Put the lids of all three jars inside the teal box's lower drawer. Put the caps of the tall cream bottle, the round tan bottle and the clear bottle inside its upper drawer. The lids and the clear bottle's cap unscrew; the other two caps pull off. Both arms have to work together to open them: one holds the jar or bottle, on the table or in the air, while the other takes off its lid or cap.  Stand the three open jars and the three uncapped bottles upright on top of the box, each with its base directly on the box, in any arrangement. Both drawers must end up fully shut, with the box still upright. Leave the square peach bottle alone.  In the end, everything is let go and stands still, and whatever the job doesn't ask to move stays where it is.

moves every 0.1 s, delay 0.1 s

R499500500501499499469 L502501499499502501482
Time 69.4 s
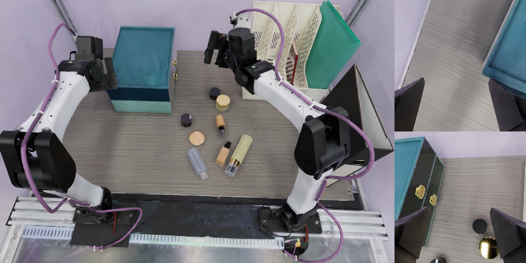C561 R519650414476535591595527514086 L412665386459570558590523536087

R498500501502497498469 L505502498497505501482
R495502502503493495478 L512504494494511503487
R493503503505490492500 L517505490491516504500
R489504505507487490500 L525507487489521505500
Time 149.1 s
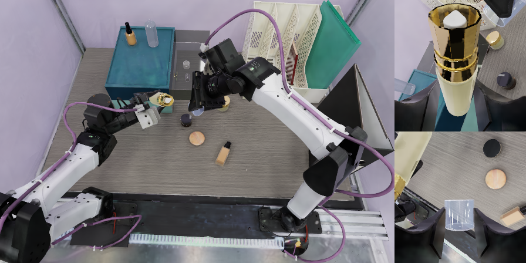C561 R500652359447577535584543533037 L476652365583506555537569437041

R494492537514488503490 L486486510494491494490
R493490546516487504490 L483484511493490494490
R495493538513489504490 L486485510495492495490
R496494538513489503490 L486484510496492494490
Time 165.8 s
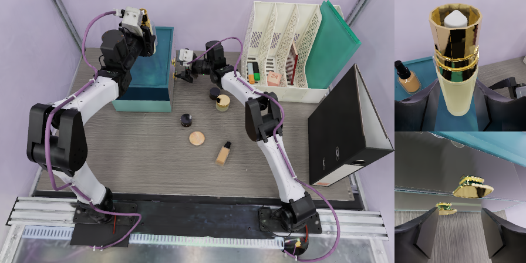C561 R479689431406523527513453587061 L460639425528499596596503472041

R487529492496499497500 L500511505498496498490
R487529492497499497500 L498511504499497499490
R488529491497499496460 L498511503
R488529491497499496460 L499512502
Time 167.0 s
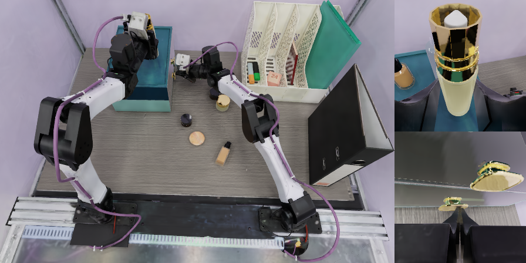C561 R477697431408527528514455588000 L461646427524502597597502476041

R513496495501496501500 L500515498
R524496495501496501500 L499515498
R535490498501497501500 L499515498
R546472505504499503500 L499515498499500499490
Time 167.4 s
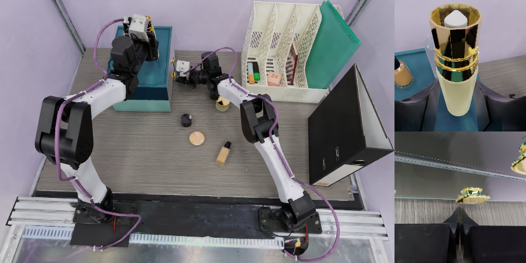C561 R478705427408530524510458590000 L461648427524502597597502476041

R548463509504501503500 L499513498
R551464514505502503500 L500512498
R546464517505503503500 L499512498
R538464516506502503500 L499511497
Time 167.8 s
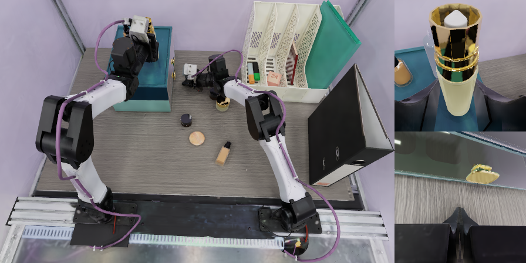C561 R486706425408531522508460591000 L461650427524502597597502476041

R529464513505502503500 L499511497
R523464511505501503500 L499510497
R520464510505501503540 L499509497500500499526
R520464510505502503540 L499507498499500499526
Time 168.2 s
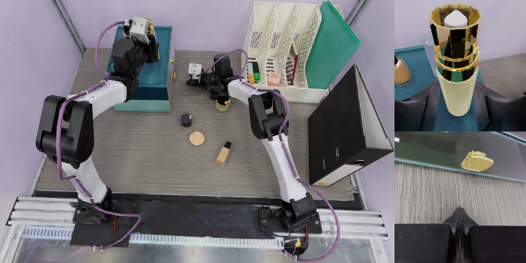C561 R489706426408531523509459591003 L461651427524502597597501476041

R520465510504502503540 L499504499499500499525
R521472507502502503521 L499510498496500500500
R519472507502502503517 L499514498494500501500
R515473506502501502509 L499514498494500502500
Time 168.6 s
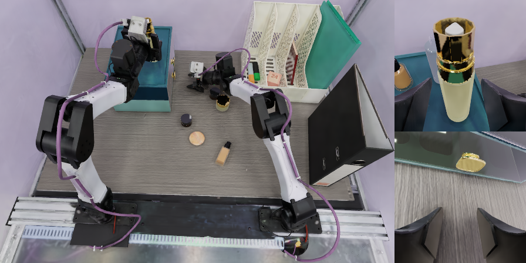C561 R492703427408530524510457590053 L461647427524496597597500476066

R507473502501502501500 L499515497493500502500
R501477495498501500500 L499515498493500502500
R499479491492505499500 L499515498493500502500
R500480490486509498500 L499515498494500502500
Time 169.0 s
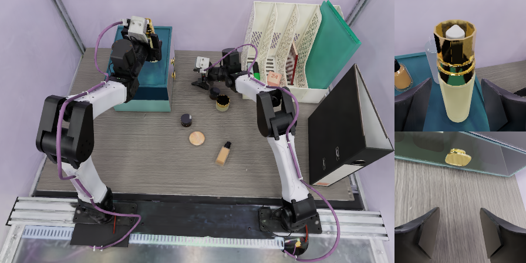C561 R496698428408530526512458590058 L461647427524496597597500476066

R500480491482513497500 L499515498493500502500
R499481491479516496500 L499515498494500502500
R499483489477519495485 L499514498494500502500
R500483487477520494485 L499511498495500501500
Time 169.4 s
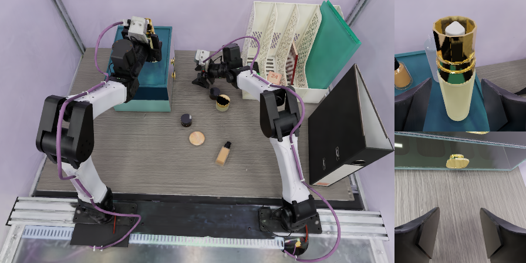C561 R497693425411535529519472594056 L461648427524498597597500476066

R501481486477522494488 L499509498496500501500
R502478485478523494500 L499505498
R501478484479524495500 L500501499
R501479483479524495500
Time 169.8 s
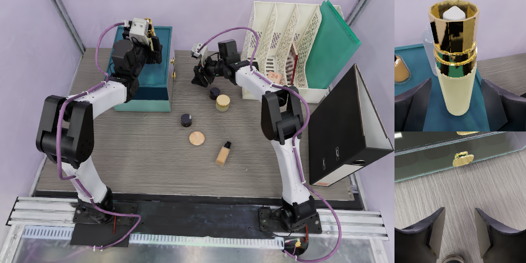C561 R497689420418547534534492594043 L461651427524502597597500476066

R500481482480525495500 L500497499
R499483481480526494500 L500497499
R498483481482527494500 L500497500
R496480481484528494500 L500496500
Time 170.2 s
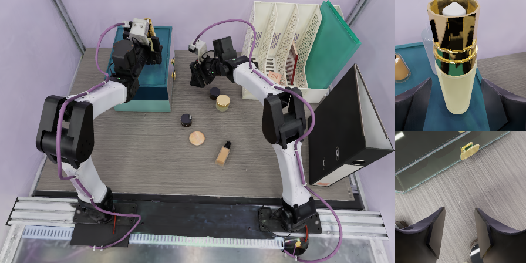C561 R497686413428558538552509585043 L461652426524503597597500476066

R495477482486528495500 L500496500
R494474484488529495500 L500496500
R494474485490530496500 L500496500
R494476484490531495500 L500496500
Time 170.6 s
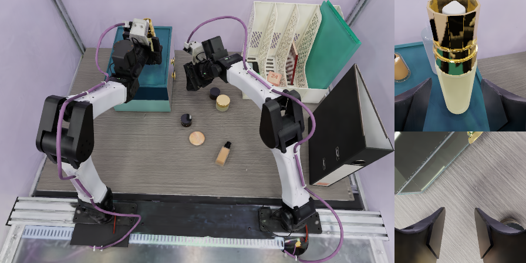C561 R494685405441570540570519569043 L461652426524503597597500476066

R494480483491532495500 L500496500
R493481485493531495500 L500496500
R496484492496525496500 L500496500
R499488497497526496500 L500497500
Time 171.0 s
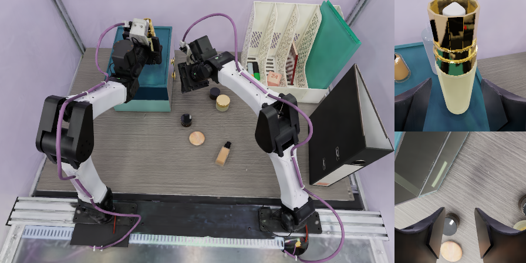C561 R491681398454577544585523548043 L461652426524503597597500476066

R500493502498528495500 L500498500
R499501505499527495500
R497511507499524495500
R496524507498521494500
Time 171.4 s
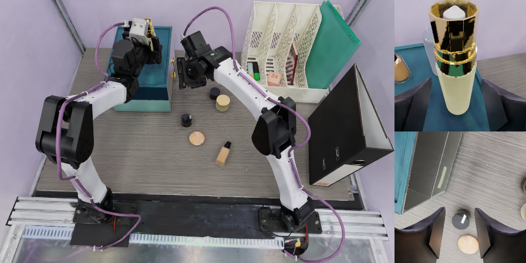C561 R490675397464579550593523530043 L461651426524502597597500476066

R499526508498516494500
R499524509500513495500
R499519509501510496500
R497515510503508497500
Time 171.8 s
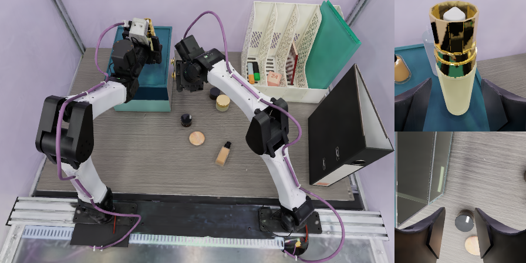C561 R489679396472582550596521519043 L461651426524502597597500476066

R496515509503506497500
R495514509503505497500
R495513508502504497500
R495513508502504497500
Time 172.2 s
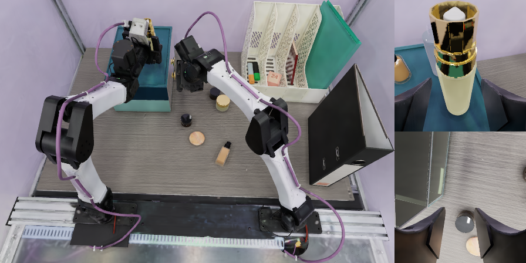C561 R490680397474582551597521515043 L461651426524502597597500476066

R496512508503504497500
R497511507503504497500
R497510506503503497500
R497507506502502498500
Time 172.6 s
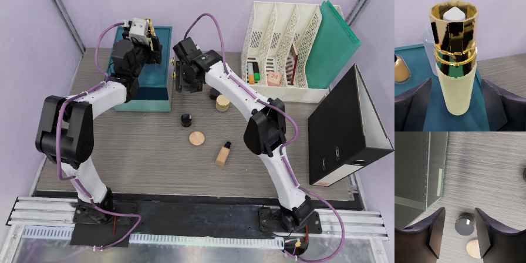C561 R489681397476582552597520514043 L461651426524502597597500476066

R498502506
R499496505
R501494502
R501495501
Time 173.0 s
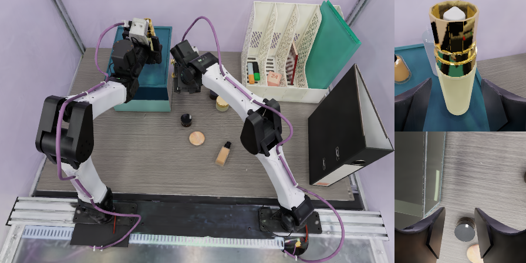C561 R488684399479582553598517512043 L461651426524502597597500476066

R501496500
R501497500
R501497500
R501497500
R500497500
R500497499
R499497499
R499497499
R500497499
R500497499
R500495503502497502530
R499493506503493503530
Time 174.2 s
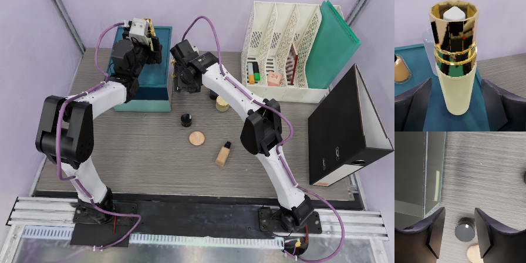C561 R488684399479582554598517512047 L461651426524502597597500476066

R507493508505486504522
R517493511506479504500
R525493514508475504500
R525488521512472505500
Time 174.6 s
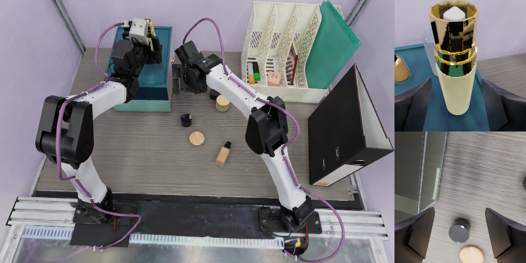C561 R490686399474581552596518520072 L461651426524502597597500476066

R517490521514470505500
R510494519515468505500
R502498517516468505500
R498500516516468504500
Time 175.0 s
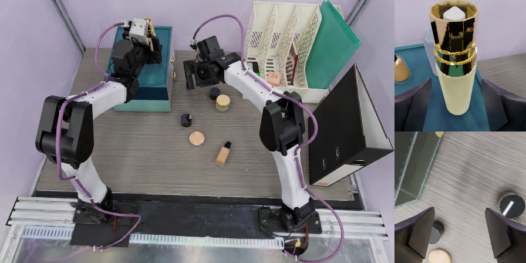C561 R500684406458575551588518545072 L461651426524502597597500476066

R495500518517469504500
R492499521519470505500
R488506523519471504500
R485515524518471503500
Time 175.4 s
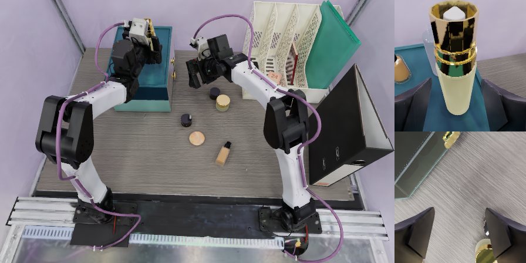C561 R501683411445567550575513565072 L461651426524502597597500476066

R481525525518472502500
R477529526518473502500
R475526525519474503500
R474519525521474504500
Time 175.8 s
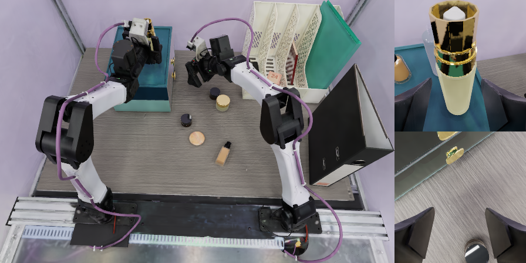C561 R497687419432557546556500583072 L461651426524502597597500476066

R474513524523475504500
R474511523524475504500
R478511518524476504500
R481512513525476504500
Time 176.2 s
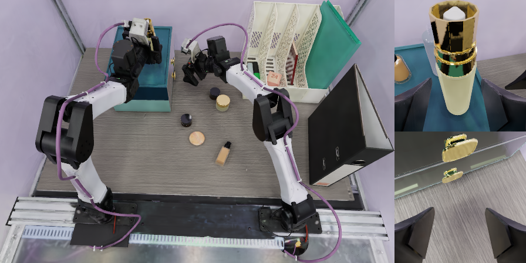C561 R490689427422546542538483591072 L461651426524502597597500476066

R485514507524477504500
R487513505525478504500
R488513503525479504500
R488517501525479504500
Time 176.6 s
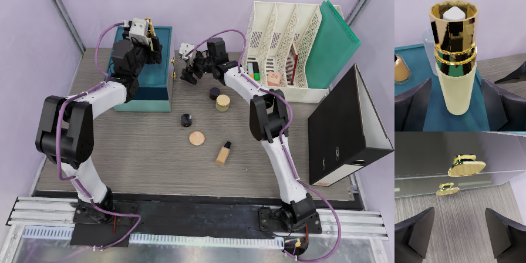C561 R485688430414535536522463590072 L461651426524502597597500476066

R490525499520482502500
R492533497515485501500
R494536496510488500500
R496531496506491500500
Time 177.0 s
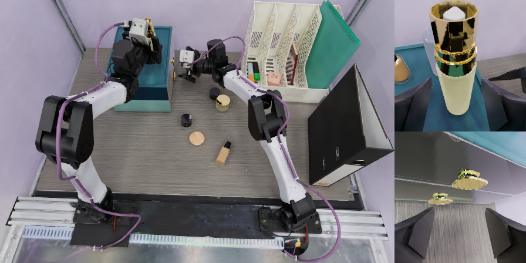C561 R482687431409526531512445583072 L461651426524502597597500476066

R496528495503493500500
R494526495501494500500
R493527495500494500500
R494527495499495499500
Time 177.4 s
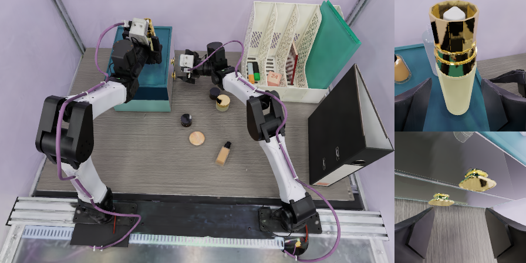C561 R481689431407524528508440580072 L461651426524502597597500476066

R495524495499495499500
R496520495499496499500
R497517495499496500500
R497518495498496500500
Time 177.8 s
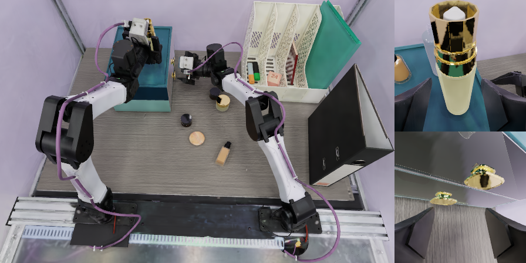C561 R481691432407524528508439579072 L461651426524502597597500476066

R498519495498496500500
R498517495498497500500
R499513496
R499505498
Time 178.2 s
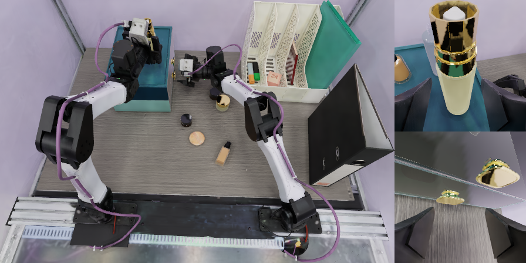C561 R480695431406525525506441580072 L461651426524502597597500476066

hold
hold
hold
R500502499
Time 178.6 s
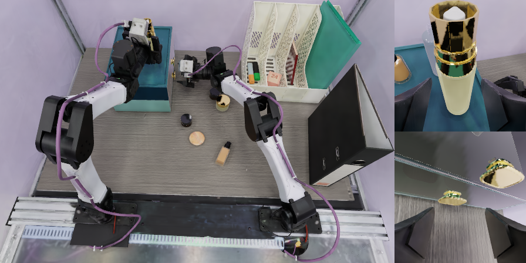C561 R480695431406524524505441580072 L461651426524502597597500476066

R501502499
R501502499
R500503500
R499503499
R497504500
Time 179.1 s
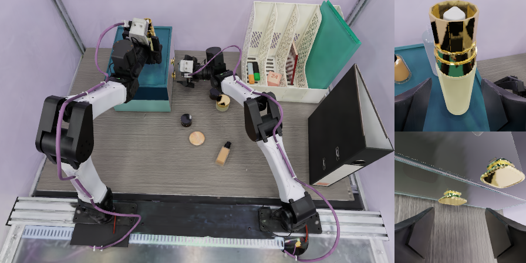C561 R480695431406524524505440580072 L461651426524502597597500476066

R495506500
R492507499
R489506500
R489502500
R488496501
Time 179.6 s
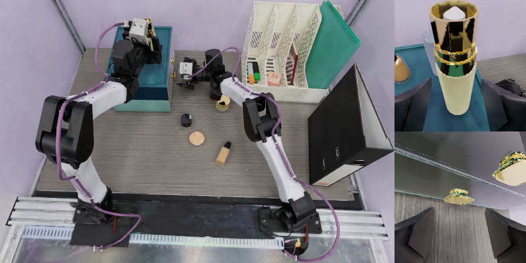C561 R479699430406525523505442581072 L461651426524502597597500476066

R489493502
R491492504
R492494504
R493497503
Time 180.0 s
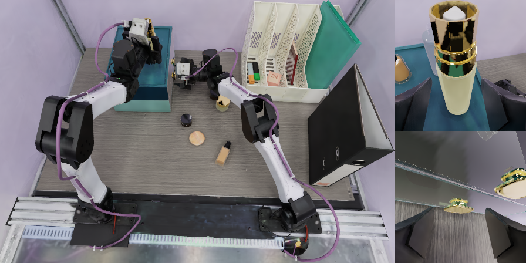C561 R476698430406524523504440580072 L461651426524502597597500476066

R495499502499502499500
R496500502499502498500
R497500502498502498500
R497499503499503499500
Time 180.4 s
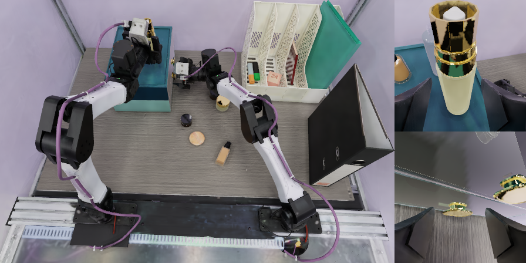C561 R475697430405524522504440580072 L461651426524502597597500476066

R498500502499503499500
R498500502
R498500501499502499460
R498499501499501499460
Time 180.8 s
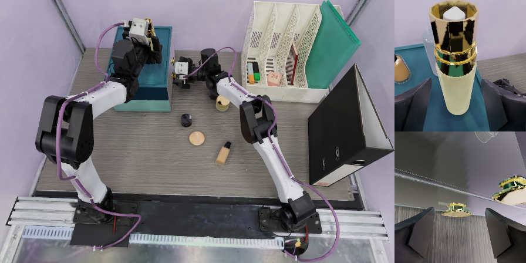C561 R475697430406524523504440580067 L461651426524502597597500476066

R499499501499501500460
R500497502500501501460
R500497502501501501461
R500497502500501501460
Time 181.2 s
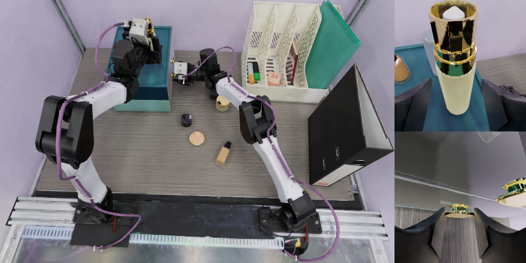C561 R474698430406526523504441580040 L461651426524502597597500476066

R500497501
R500497501
R500497501
R500497501
R500497501
R500497501
R500497501
R500497501
R500497501
R500497501
R500497501
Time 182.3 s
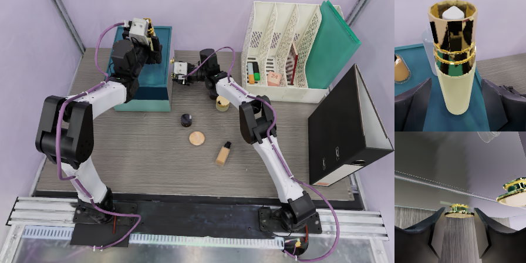C561 R474698430406525523504441581040 L461651426524502597597500476066

R500498501
R500498501
R500497501
R500498501
R500498501
R500498501
R502497501 L500500499
R503497501501500500490 L500499499
R508497502 L499498495
R513496503 L498497492
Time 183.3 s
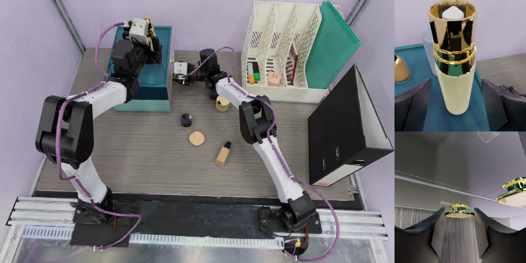C561 R474698430406525523504441581040 L461651426524502597597500476066

R520497503 L497495487
R525497501502499499490 L497493486
R534497501 L497492485
R540498501 L497494486
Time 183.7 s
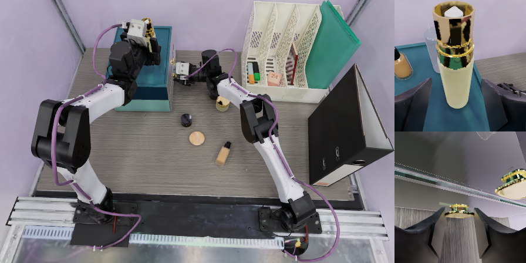C561 R477698430406523524506441580040 L460649423524501597597500476066

R541498501501498498490 L497497487499501500500
R539499501501498498490 L496499488
R534499501500498498490 L497501489
R530499501500498497490 L498502490498502500500
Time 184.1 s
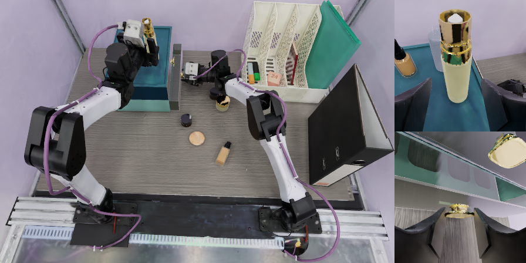C561 R485698430406523525507441580040 L459646419524500597597500476066

R524499500500498497490 L497501491
R521499501 L497501492
R520499501 L495502492498502499500
R519499501 L493502493
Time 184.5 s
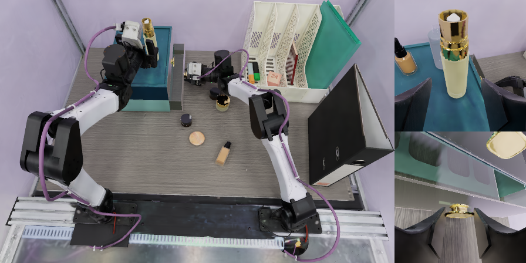C561 R487698430406523525507441580040 L459645416525500597597500475066

R518499501500499497518 L491503494
R518499501500499497518 L491502495
R517499500500499497518 L492503494498502499500
R508498497501498498500 L492503494
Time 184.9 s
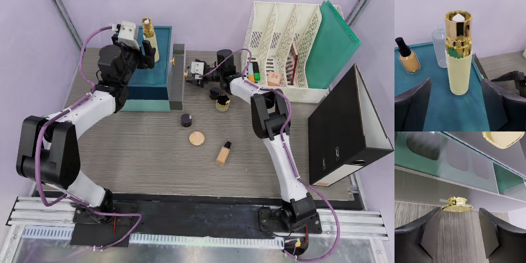C561 R492698432407524526508442581056 L457644414526500597597500474066

R495495489501496499500 L492503495
R488494485501495500500 L493503496499501498500
R488494481496497500500 L495504497
R490492480492500499500 L496505498
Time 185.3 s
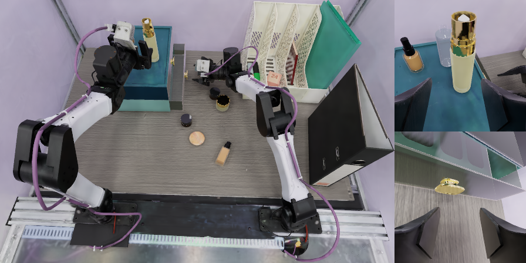C561 R496697432408526528508441581057 L455643413526500596596500474066

R492490481486505498500 L497503500
R493488483481509498500 L497501500
R494489485478514497492 L497501500
R496493485475516497492 L498501500
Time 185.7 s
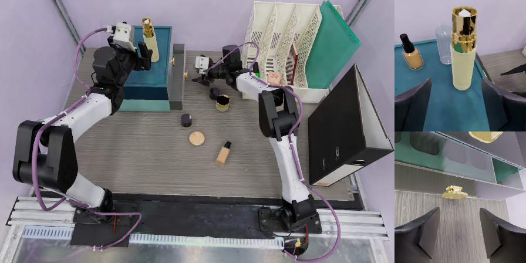C561 R496692428409530529510449585056 L455644413527501596596500473066

R499497484473519496494 L498500500
R501499484472520496500
R501500482472521496500
R501499482473522497500
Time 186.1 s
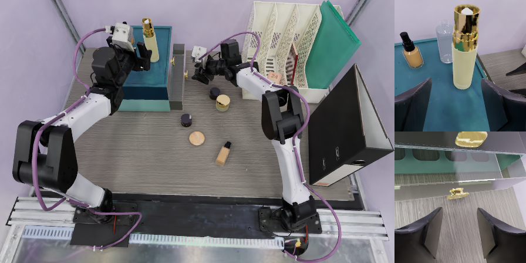C561 R497687425414537535521464591049 L454645413527501596596498473066

R499498481474522497500
R498498480475523497500
R497498479476524497500
R496496479477525498500
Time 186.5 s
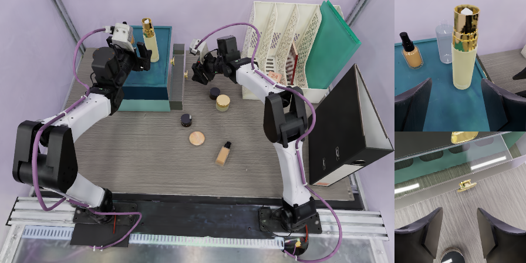C561 R498684420424550542540486590049 L454645412527501596596498473066

R495494479479526498500
R494492479481527498500
R494491480482528498500
R493491480483529499500
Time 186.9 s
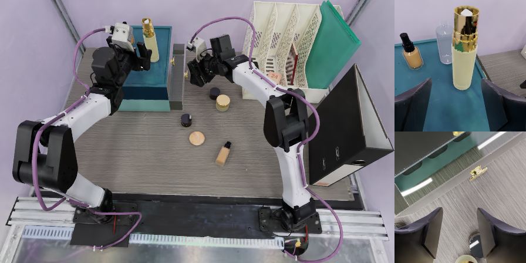C561 R498682414433559546556500583049 L454644413527500596596498473066

R491490480485529499500
R490487482487530500500
R489485482489531500500
R488484482491532500500
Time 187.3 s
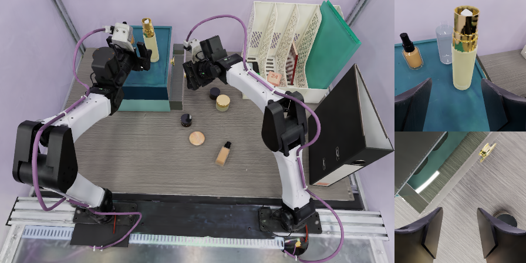C561 R496682405449570549576511563049 L454644413527500596596498473066

R489486484492532500500
R490488486494532500500
R493491493497525500500
R495497499498526500500
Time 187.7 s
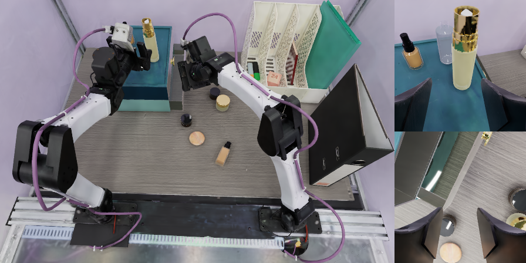C561 R493678399463576554590515541049 L454644413527500596596498473066

R495502503498528500500
R493505507500526500500
R490514508500522500500
R490529506498518498500
